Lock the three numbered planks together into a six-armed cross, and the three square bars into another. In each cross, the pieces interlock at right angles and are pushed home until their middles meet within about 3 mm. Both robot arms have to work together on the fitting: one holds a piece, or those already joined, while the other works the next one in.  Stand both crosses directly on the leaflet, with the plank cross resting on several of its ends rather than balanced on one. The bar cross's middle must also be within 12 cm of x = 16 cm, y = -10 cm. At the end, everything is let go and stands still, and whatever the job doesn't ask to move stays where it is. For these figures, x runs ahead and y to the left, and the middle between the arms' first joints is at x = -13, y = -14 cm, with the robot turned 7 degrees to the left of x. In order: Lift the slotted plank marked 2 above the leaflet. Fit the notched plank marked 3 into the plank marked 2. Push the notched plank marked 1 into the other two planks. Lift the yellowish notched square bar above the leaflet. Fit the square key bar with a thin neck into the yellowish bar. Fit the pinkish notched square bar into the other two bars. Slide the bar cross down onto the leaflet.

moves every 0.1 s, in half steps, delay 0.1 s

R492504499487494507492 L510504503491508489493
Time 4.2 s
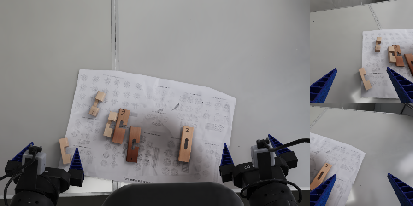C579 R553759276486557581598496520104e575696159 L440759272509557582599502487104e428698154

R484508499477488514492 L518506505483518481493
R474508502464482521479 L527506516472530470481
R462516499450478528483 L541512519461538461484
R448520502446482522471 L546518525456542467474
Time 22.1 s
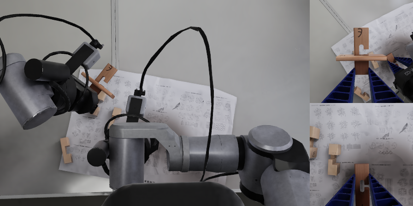C579 R487779281498595530598508481028e552707258 L463751301530593522579489440027e394687245

R505468514480540551490
R509476513478544551490
R511476515478544551490
R509476515478544553490
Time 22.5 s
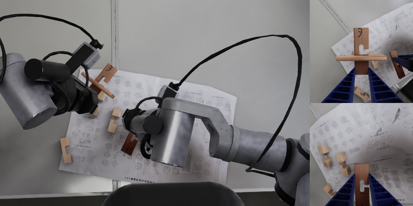C579 R488772284471594520579535450028e571708253 L463751301530593522579489440027e394687245

R513478515478546551490
R513478515478544551490
R513476515480544551490e543522409
R517478517480546551490e531522406 L510500499
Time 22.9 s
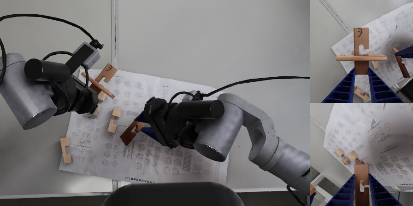C579 R489767287444580520542549424028e585711238 L463751301530593522579489440027e394687246

R515478515478546551490 L522500500
R519482517478544549490 L542500495
R517482517478544551490 L553500494
R519484517476546548490 L549500493
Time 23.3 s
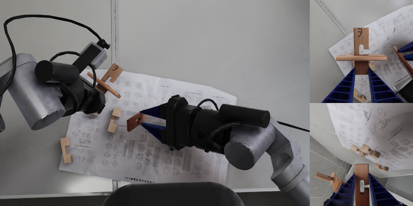C579 R491762290424558531497543410028e589714220 L468751301530593523579489440027e397689248

R517482515476544548490 L536500497
R517480515478544551490 L518500497
R519484517478546551490e438524413 L508500499
R496490524484532533490e437524453
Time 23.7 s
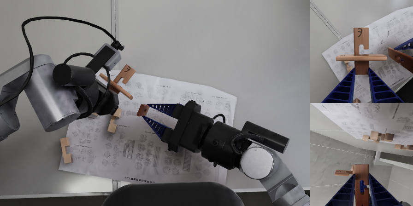C579 R493756293419534548455519412028e585717206 L473751301530593523579489440027e401691250

R474494532489518517490
R478492524497506508490
R490498505
hold
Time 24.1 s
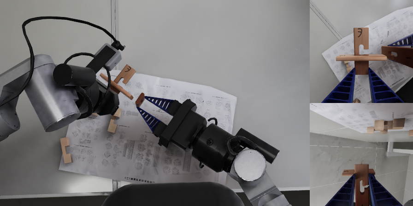C579 R490755297422528555444507417028e576720201 L474751301530593523579489440027e401691251

hold
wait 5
R492504503
R483508507498500502490
R484506505
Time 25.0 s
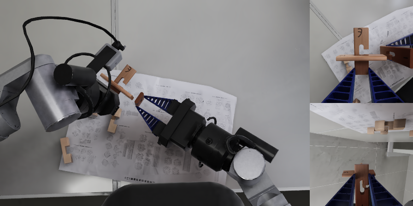C579 R489756298421528555444507417028e576721202 L474751301530593522579489440027e401691251

R490502503
R494500504
R494500504
R492500497
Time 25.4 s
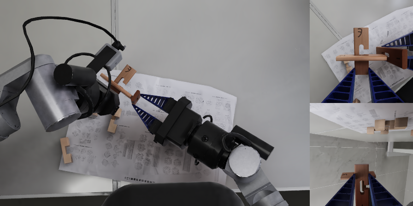C579 R487756299421527555444506417028e574721204 L474751301530593522579489440027e401691251

R492500493
R491498491e510498503
R491498491e510496503
R491496491
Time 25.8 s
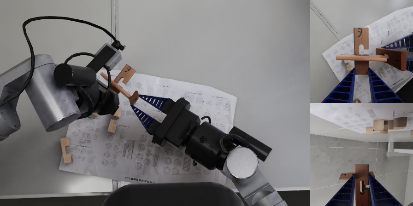C579 R486756298422528556444506418028e575721204 L473751301530593523579489440027e401691251

R492492493502502500490
R494490496500508500490
R494488498498514498490
R496488498495508492490
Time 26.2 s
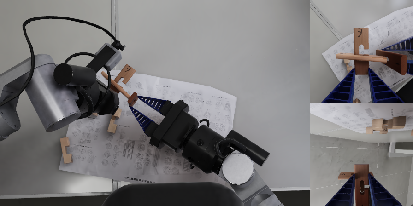C579 R486756298425529559440506420028e575721202 L473751301530593523579489440027e401691251

R496488500491502487490
R498492504489500483490
R502496504489502485490
R503498508494502494490
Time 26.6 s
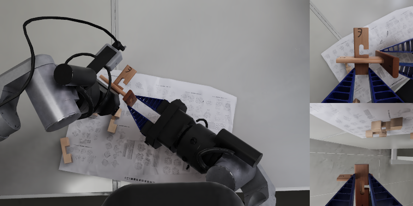C579 R485755298429541558439507421028e571722200 L474751300530593522579489439027e401691251

R501502508
R502502506e517498513
Re515498509
hold
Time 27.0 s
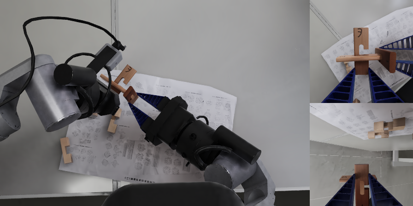C579 R486755300430543558438506421028e569722200 L474751301530593522579489439027e401691251

hold
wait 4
R496502506498504498490
R489502511498508498490
R487500511
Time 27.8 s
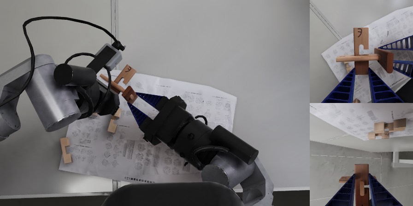C579 R485756300432544559438507422028e568722201 L474751301530593522579489440027e401691251

R491502511e509502521
R491502509502492502490e547496549
R488502505504482506490
R492502505504482506490
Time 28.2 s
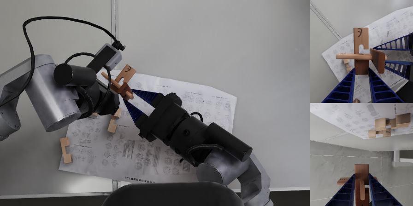C579 R482756302429542557439505421028e570722205 L474751301530593523579489440027e401691251

R494502506502484502490
R494502504500492500490
R496502504
R498502504
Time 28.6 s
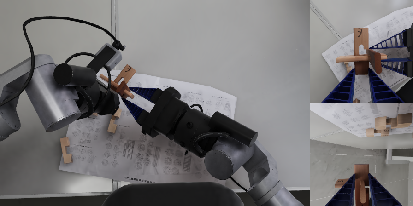C579 R481756303424540551446505416028e578720215 L474751301530593523579489440027e401691251

R500500506
R502498506
R502498506
R500494504
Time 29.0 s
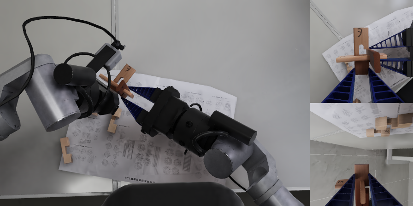C579 R481756303424540551446505416028e578720215 L474751301530593523579489440027e401691251

R500492502
R498492502500504500490
R498494502500508498490
R498498502498512496490
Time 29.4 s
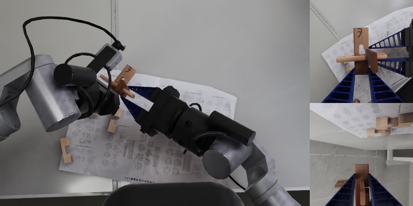C579 R481756303425541552445506417028e576721214 L474751301530593522579489440027e401691251

R498500502496514496490
R498500502496510498490
hold
hold
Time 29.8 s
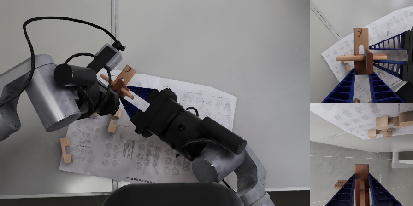C579 R480756304430544556440506421028e568723208 L474751300530593522579489440027e401691251

hold
hold
R496500506
R487502509
R485502511
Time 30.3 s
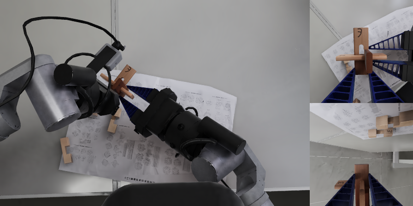C579 R479756304431544557439506421028e568723208 L474751301530593522579489440027e401691251

R487500509e504500522
R489500507e512498523
R492498503
R496498504
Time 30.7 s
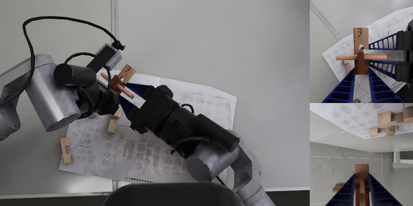C579 R477756306431545557439506421028e568723211 L474751301530593523579489440027e401691251

R498498504
R504498504
R508500505502502500490e512498505 L502500496
R510500507
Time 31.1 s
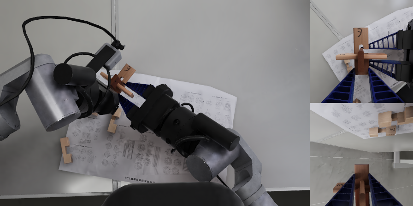C579 R478756307431544557439505421028e568723212 L474751301530593523579489440028e401691251

R508500505500502498490
R506500504
R504500504e515496511
R506500504e523494518
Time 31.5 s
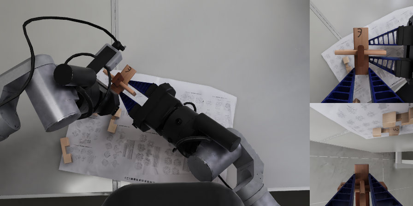C579 R479756307432545558437506422028e569723212 L474751300530593522579489439028e401691251

R504500504
R504500504
R504500504
R504500504
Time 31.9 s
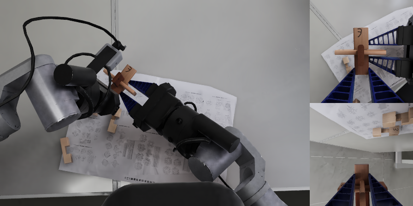C579 R479756308432545558438506422028e572722214 L474751301530593523579489439028e401691251

R504500504
R504500504
R502500502
R502500502
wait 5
R502500502500498500515
R502500502500498500515
R500500500502500500513
R496500496
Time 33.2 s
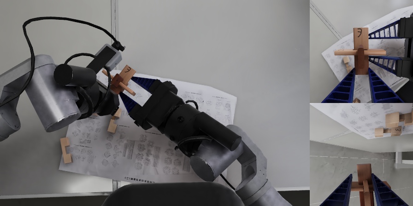C579 R480756309432545558438507422041e573722215 L474751300530593522579489440028e401691251

R496502496
R496502496
R498502496
R515490483
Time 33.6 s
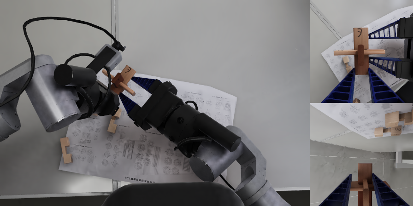C579 R480756308432544558438506422042e573722214 L474751300530593522579489440028e401691251

R532480472
R542480469511496491500
R544482471521492481500
R542492477538484469500 L504502500508508499490
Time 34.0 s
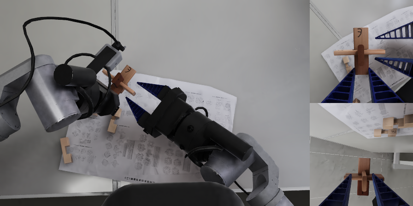C579 R486753303433544559440514421042e579720210 L474751300530593522579489440028e401691250

R535500483551480460500 L508504499516518497490
R535504484553480456500 L513510493524528498490
R533504484551480456500 L519510493532536498490
R535504486553480456500 L521512489534538500490
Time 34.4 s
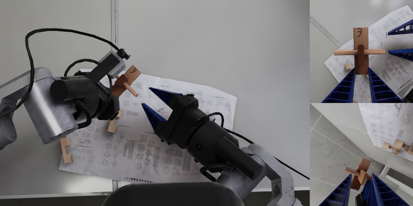C579 R495752300437541566462558428042e588715207 L476752301536588531569498427027e398692246

R535504486553480456500 L523514490534536502490
R535506484551480456500 L525514490536534505490
R535506486551480456500 L525514490537534509490
R537508487553480454500 L525516488537534513490
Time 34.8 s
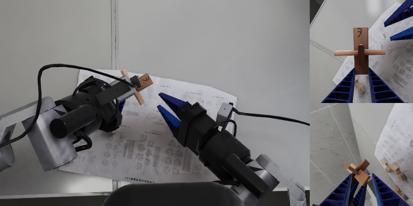C579 R502752298439533572497590456042e594711203 L480754301543579544547522415028e395694240

R539508489553480454500 L527518490535532517490
R541508491551482456500 L533518490535528521490
R541506491553482456500 L535516492534526523490
R541506491553482454500 L533518490532524528490
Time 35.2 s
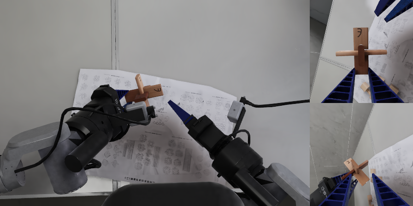C579 R509753296438524575534594498042e596709199 L485757301543571556523551417028e397700237

R541508493551484454500 L530520496530522534490
R541506493551484456500 L532520496525522538490
R541506493553482454500 L530518502523520542490
R542508495551482454500e503494488 L530518502519516543490
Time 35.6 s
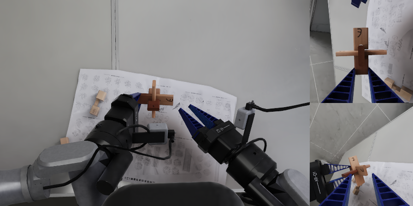C579 R517753294434516574560569539042e596707194 L491761300535568564494570429028e407706239

R542508495551484456500e503494492 L530516504517516545490
R542508495551482454500 L530514504513516547490
R542508495551482454500 L526514506509514549490e586516528
R534504496541488465500 L526518508505512548490e588512524
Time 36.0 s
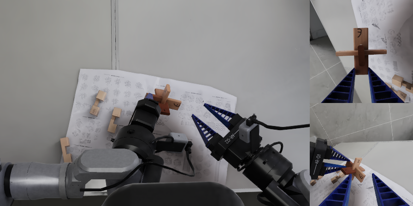C579 R525754293428511569569523568042e596707192 L497764301518571569462569439028e422710246

R526506498528492474500 L522524508501510546490
R512502499515496487500 L514526505500506526490
R506500500 L504528502501500508490
L498522500
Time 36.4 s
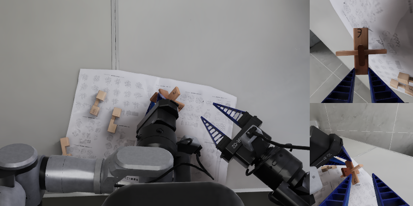C579 R529755293426510567567500574042e595707191 L500769303504573569443558442028e435711249

L502514496
L504506498500500500516
L504502498500502500516
L504500498500502500514
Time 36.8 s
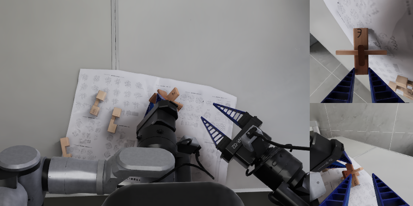C579 R529755293426510567567500574042e595707191 L500772303503572569442558442035e436712249

hold
hold
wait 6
L493484491
L483468483500498498500
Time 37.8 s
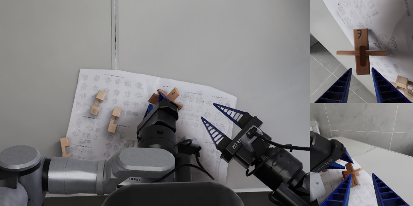C579 R529755293426510567567500574042e595707191 L500771302504572569442558443042e435712248

L469478484496488472495
L463494487492478445495
L453504491486470439494
L459508489482468439500
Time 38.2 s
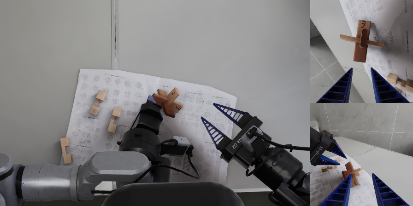C579 R529755293426510567567500574042e595707191 L494768299515573567465567435038e422712244

L458510493476466442500
L456512493472464444500
L458508499468460450500e450492448
L458512495463458455500e463494457
